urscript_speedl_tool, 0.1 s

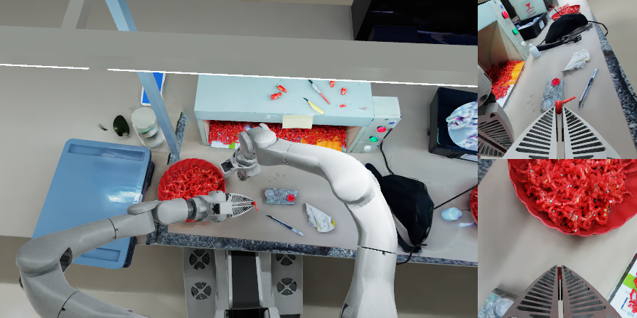R -3 1249 471, -11 99 3, -46 -8 89, 3. L 26 1210 357, 77 58 25, 4 34 -94, 8. Camera 1308, -1 92 40, 100 1 0

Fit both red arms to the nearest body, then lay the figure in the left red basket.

speedl(in_tool([-0.010, -0.041, -0.040, -0.07, 0.13, 0.46]), a=5) # right
rq_move(255) # right
speedl(in_tool([0.000, 0.000, 0.000, 0.00, 0.00, 0.00]), a=5) # left
rq_move(255) # left
